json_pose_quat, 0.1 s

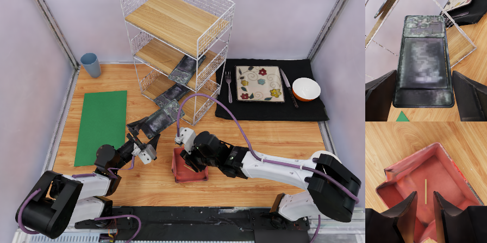R 191 5 99, 38 64 -66, 86 -52 0, 23. L 280 136 174, 66 -75 9, -47 -49 -73, 75. Camera -162 5 971, 51 2 -86, 1 -100 -2
{"right": {"position": [0.191, 0.005, 0.099], "rotation": [0.203, -0.795, -0.448, -0.356], "gripper": 0.023}, "left": {"position": [0.280, 0.136, 0.174], "rotation": [0.009, 0.451, -0.503, 0.737], "gripper": 0.075}}

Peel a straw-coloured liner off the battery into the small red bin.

{"left": {"position": [0.266, 0.123, 0.156], "rotation": [0.202, 0.571, -0.372, 0.703], "gripper": 0.034}}
